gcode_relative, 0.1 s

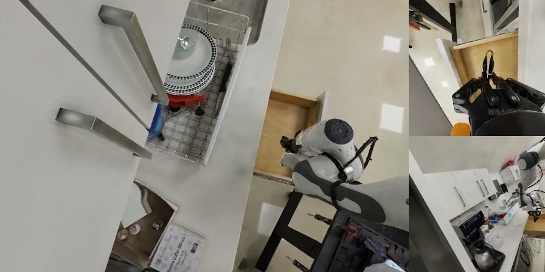R 458 -272 23, -1 0 -100, 100 5 -2, 24. Camera 688 9 938, 10 -18 -98, -87 -50 0

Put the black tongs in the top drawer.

G91 G1 X-0.7 Y-1.7 Z-15.1 A-0.1 B-0.2 C0.2 S0.3
